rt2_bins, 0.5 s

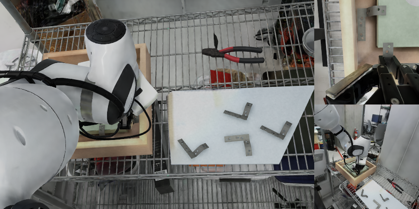R 652 17 84, -2 13 -99, 100 7 -2, 15. Camera 295 -207 866, 44 17 -88, 6 -98 -16

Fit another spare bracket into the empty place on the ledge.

0 128 127 117 128 128 129 254
